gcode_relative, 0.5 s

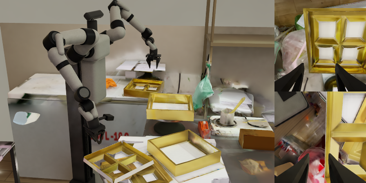R 233 -437 112, 8 18 -98, 89 -46 -2, 30. L 213 481 244, 0 0 -100, -100 -9 0, 49. Camera 904 -1637 865, -34 88 -34, 93 36 0

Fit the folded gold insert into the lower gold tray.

T1 G91 G1 X0.0 Y0.9 Z0.3 A0.0 B0.0 C0.0 S30.5
T2 G91 G1 X0.0 Y0.0 Z0.0 A0.0 B0.0 C0.0 S49.8
